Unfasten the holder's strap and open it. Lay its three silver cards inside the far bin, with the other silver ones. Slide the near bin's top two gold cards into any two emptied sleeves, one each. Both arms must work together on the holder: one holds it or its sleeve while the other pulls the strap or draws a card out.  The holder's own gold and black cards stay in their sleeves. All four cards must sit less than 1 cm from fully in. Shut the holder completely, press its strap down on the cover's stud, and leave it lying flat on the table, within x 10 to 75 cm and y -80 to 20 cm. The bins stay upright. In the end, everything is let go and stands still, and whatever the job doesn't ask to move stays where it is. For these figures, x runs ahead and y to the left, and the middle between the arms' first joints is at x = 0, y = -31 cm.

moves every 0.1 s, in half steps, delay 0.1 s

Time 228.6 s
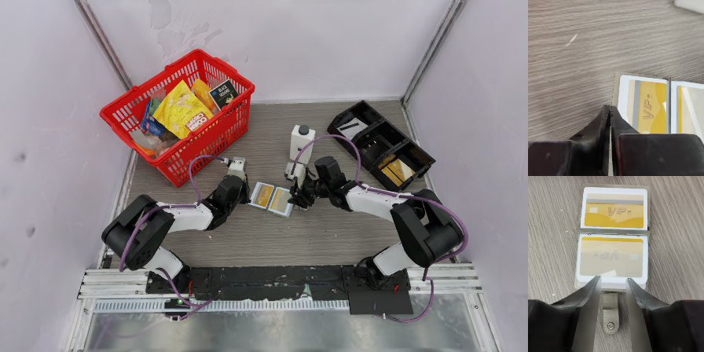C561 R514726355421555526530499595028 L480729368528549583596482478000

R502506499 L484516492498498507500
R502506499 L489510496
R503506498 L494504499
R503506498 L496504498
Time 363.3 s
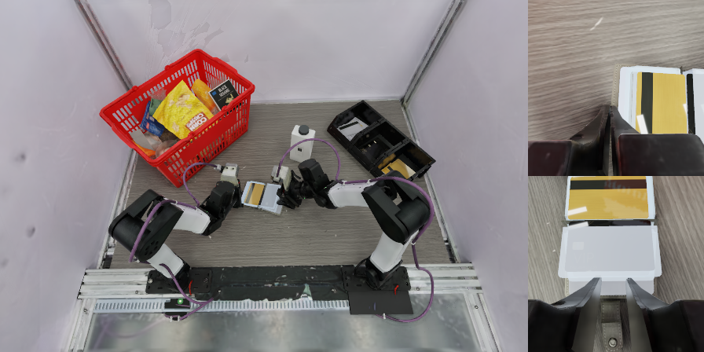C561 R504735358422558523529500596028 L472736368524549584597484481000

R464444505504498505500
R459428506505496506500
R458432507
R462442507
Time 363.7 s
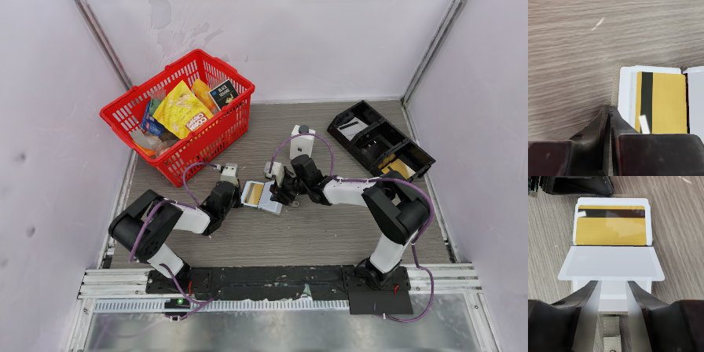C561 R498729359420556523527498596028 L472736368524549584597485482000

R455462507 L497486490
R449480506495502496500 L491468482
R451508505492504493500 L477458457
R456532506491504492500 L469448443
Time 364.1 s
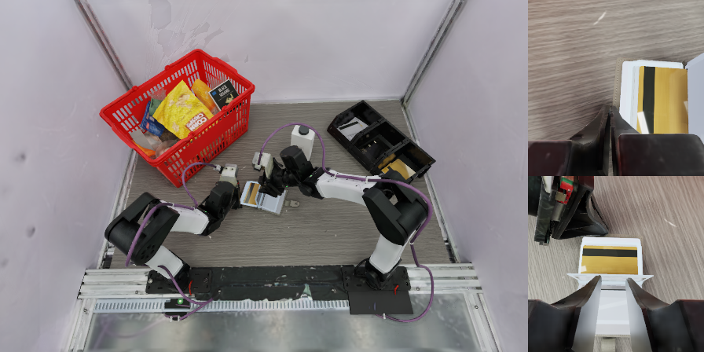C561 R488720362418552524526496597028 L470736365523552582597486482000

R474534502491504492500 L481444462508498494500
R481534505492504493500 L486436468514498492500
R481530507495504496500 L485430471517496489500
R477528510 L483428468520496487500
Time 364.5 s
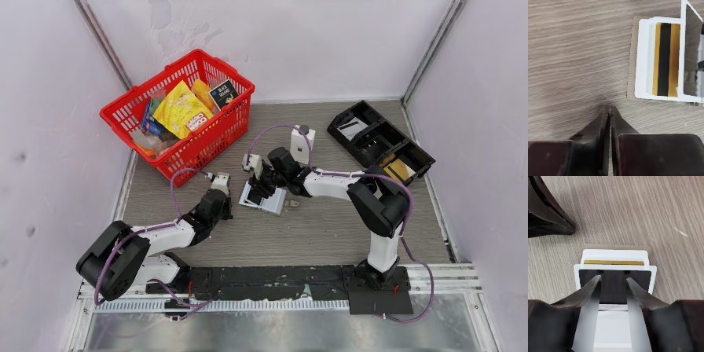C561 R481726363420556523526498596028 L462735352521560577598490481000

R489498506 L494430492523496484500
R502464503 L505440514522494486500
R532436498498502491505 L514452527517494487500
R558424490494502476505 L517454532517494487500
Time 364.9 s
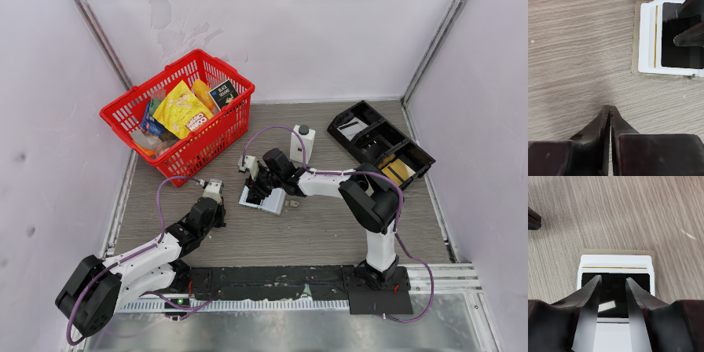C561 R479728363421558522526499597029 L459732347522559578598490481000

R556434487496502478500 L522444538523494484500
R575450483493500468507 L529434544528494481500
R594478475489500456507 L529434544528494481500
R590498476488500459505 L526436543527494479500
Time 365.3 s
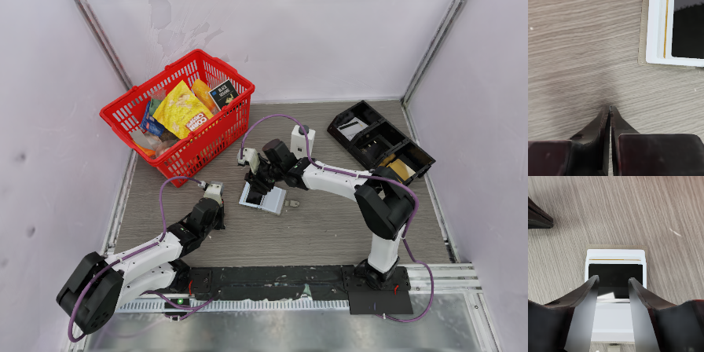C561 R484718362427566520526499597039 L458734346520561577598491482000

R587514478491500469500 L525440539524496482500
R578524480495500481500 L523448536521498484500
R571528483497500487500 L518460527516500488500
R563534484497500490500 L512476516511500491500
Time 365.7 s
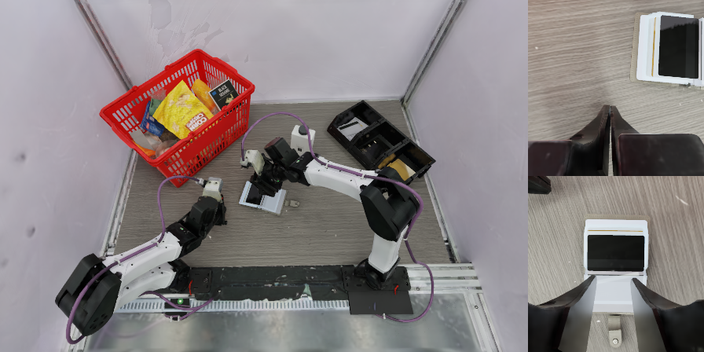C561 R491720360435574518526499597039 L460729349521554582598487483000

R551528488 L506490508505500496500
R539520492 L504498502
R533512497
R527506499 L499504498
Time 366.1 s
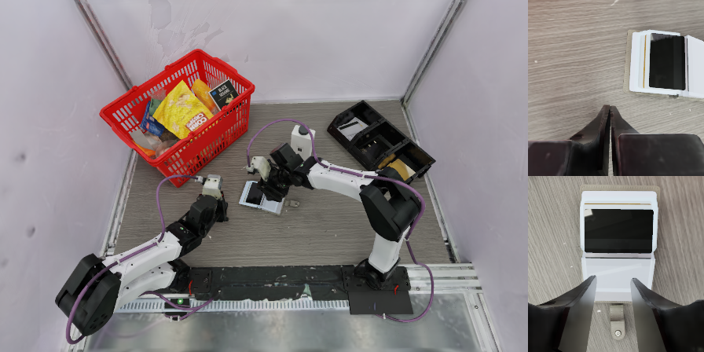C561 R497727358438577516526501596039 L462726351523549584597484483000

R527504499 L498504497
R526506498 L498506497
R526506498 L499506496
R523500497 L498506497
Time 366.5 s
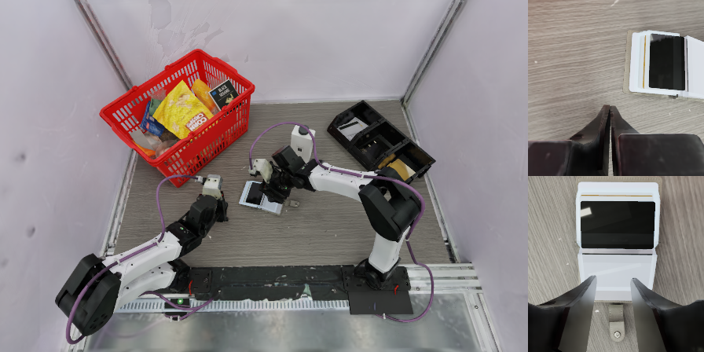C561 R498729358438577517526500596039 L462726351523549584597484483000

R520494500 L498506497
R519492498 L498504497
R519492498 L498504497
R519492495 L498504497
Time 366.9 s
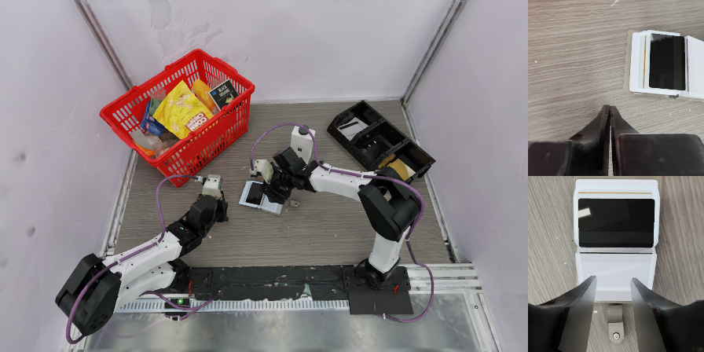C561 R498730358438577517526499596039 L462726351523550584597485483000

R519492495 L499504498
R516492495
R508494497
R504500495
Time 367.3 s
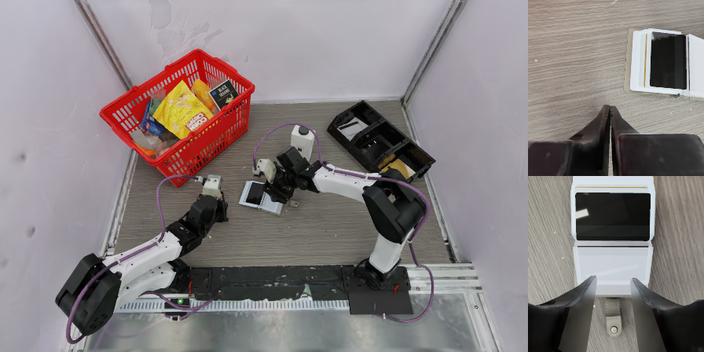C561 R500728358438576519527498596039 L461727351523550584597485483000

R501504494
R501504494
R500504497
R500504497
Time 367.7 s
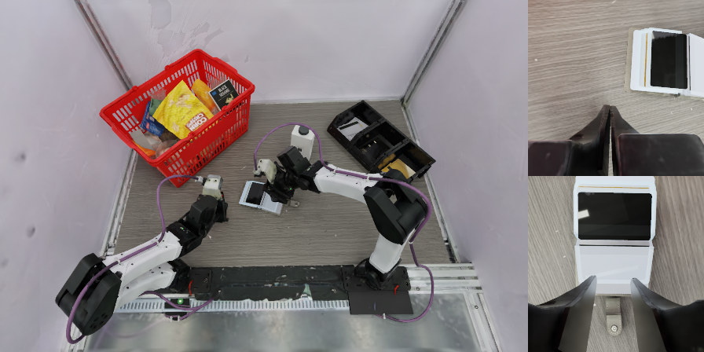C561 R500728358437576518526498597039 L461727351523550583597485483000

R502504499
R502504499
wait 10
L521496511491506489500
L541492524483510475500
R498518501 L563486535475516464500
R498532504 L571486539470518455500
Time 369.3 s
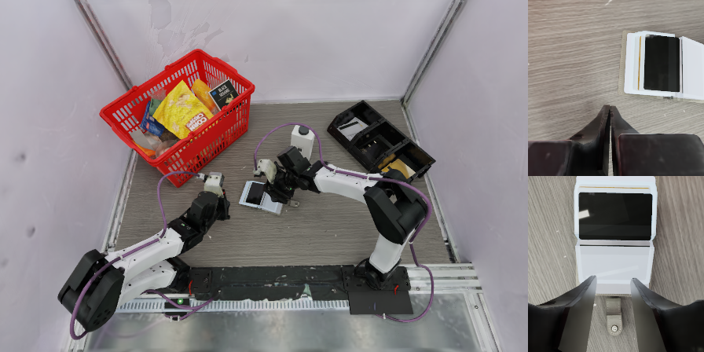C561 R500728358437576518526498597039 L464726353526553581596480482000

R496542505 L580484534471522449500
R495542506 L584474534473522445500
R495528509 L586474532473522445500
R494516512506500505500 L584472531473522445500
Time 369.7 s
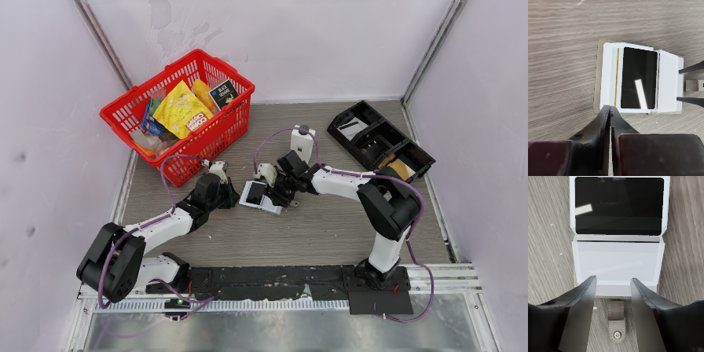C561 R501734356439578515526501597039 L473726359541560569590460482000

R493508513508500507500 L563474519481518456500
R494508512506500505500 L557482514485516461514
R499510508505500504500 L550488509489514466507
R501512507 L547490512490512470506
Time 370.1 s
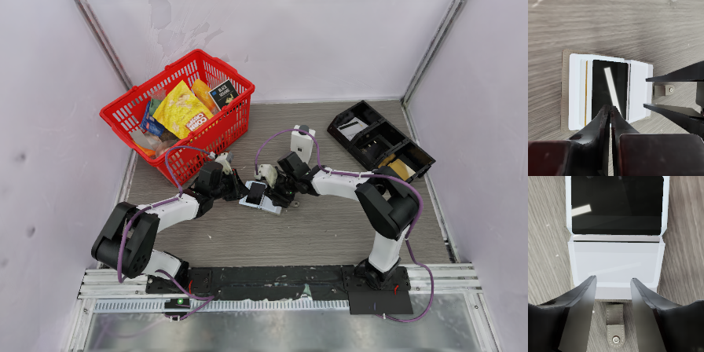C561 R501735357438577517526500597039 L482726363556558558579441483010

R504512505 L539496511492510473500
R505512504 L530492510496508478506
R507512502 L526492510498508478507
R511514501 L523494510499506483505
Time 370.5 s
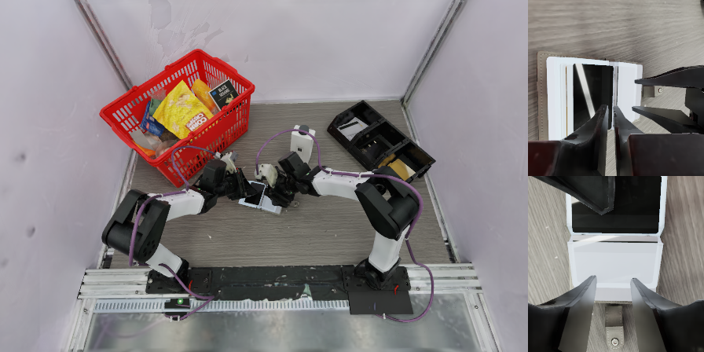C561 R501735357437576517526500597039 L486728364562557553574434485008

R511514501 L522494508499506483500
R511514501 L519492508501506484500
R516514501 L516486508503504488500
R519516498 L511484507504504489500
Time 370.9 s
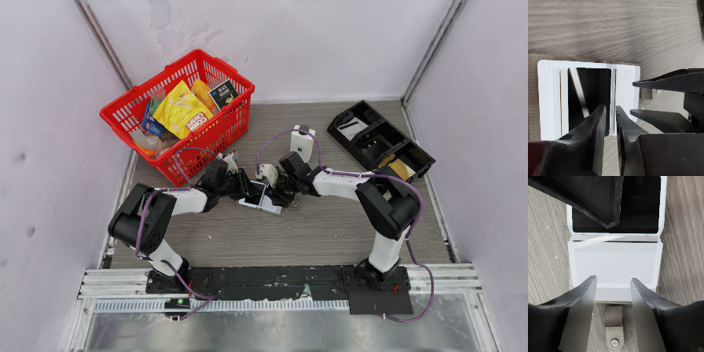C561 R501735357436575517526500597039 L488729364565556551571431486010

R519516498 L508482507504504492500
R519516498 L508484504504504492500
R519516498501502494500 L505486504504504492500
R519516498501502494500 L506488501502504493500
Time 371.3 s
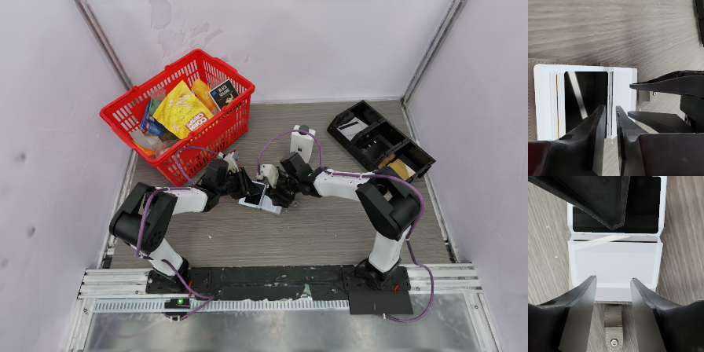C561 R501735357435574517525500597039 L489729365566555552570430485010

R519516498501502494500 L503492500501504494500
R519516498499502493500 L500494500
R519516498499502493500
R519516498499502493500
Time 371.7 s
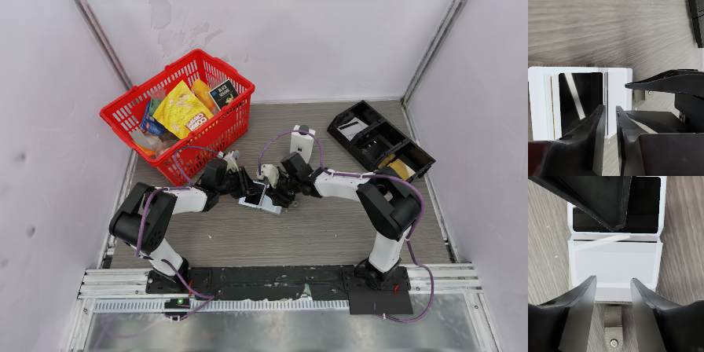C561 R501735357434573517525500597039 L489727365568553551568428483010

R519516498499502493500
R516516498499502493500
R516516498498504491500
R516516498498504491500
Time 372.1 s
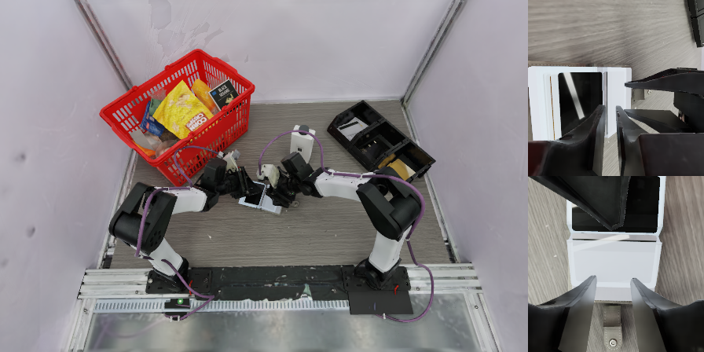C561 R501735358434573517524499597039 L489727365569552550567428483010

R519516495498504491500
R522516493499502493500
R525516493499502493500
R527516492497502492500
R525514490497502492500
R524514489497502492500
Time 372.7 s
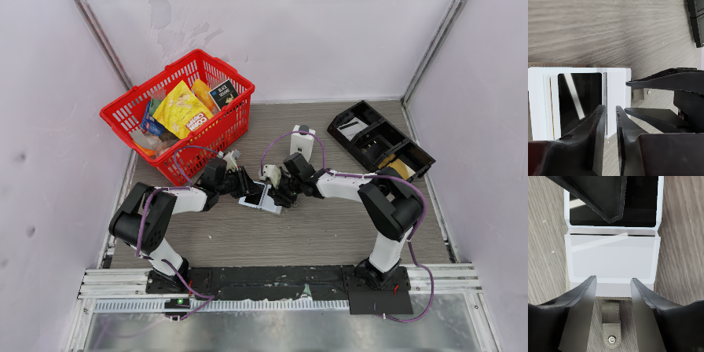C561 R503736358434573518525498597039 L489727365569552550567428483010

R521514488497502492500
R514508492498500494500
R513508490498500494500
R513508490498500494500
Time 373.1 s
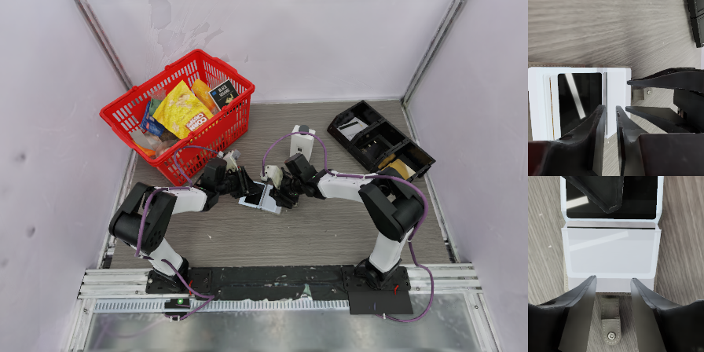C561 R504737358435574519526498597039 L489727365569552550567428483010

R513508490498500494500
R511508491496500495500
R511508491496500495500
R509508493496500495500
R509508493496500495500
R509506493
R508506494 L503506500
R508508494 L504512499
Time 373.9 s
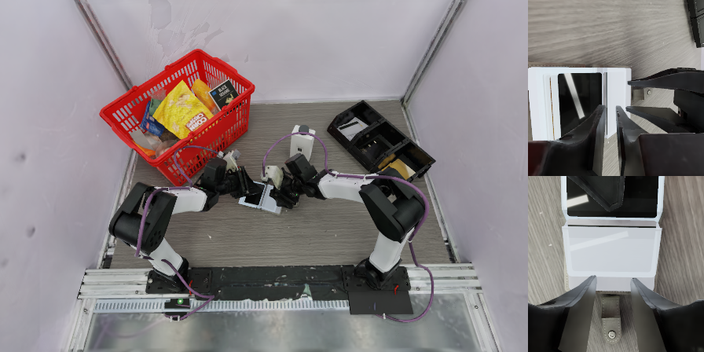C561 R505737357435574519525498597039 L489727365569552550567428483010

R507508492 L506518498
R505506494 L506516498
R506506495 L508516497
R506506495 L508516497
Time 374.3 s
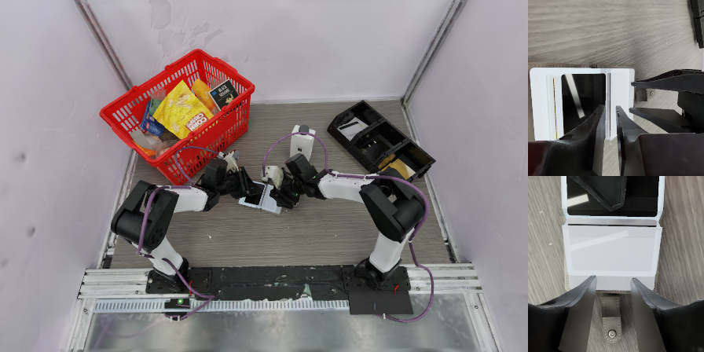C561 R505737357435574518525498597039 L489729365568553551568428484010

R505506496 L506520495
R505506496 L504524495
R505506496 L502524493
R505506496 L501524492
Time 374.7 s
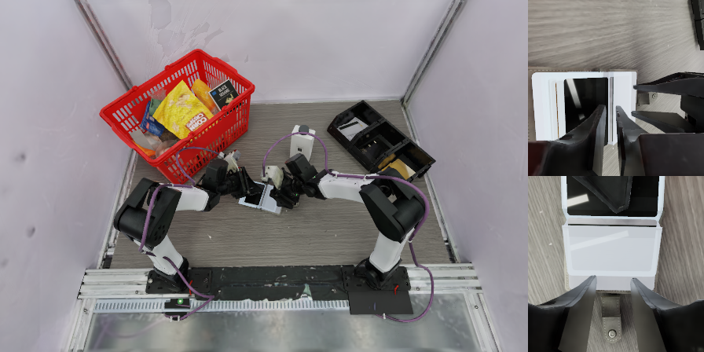C561 R505737357435574518525498597039 L490730366568552551568428484010

R505506496 L501520489
R505506496 L502518486
R505506496 L502516483
R505506496 L501516482
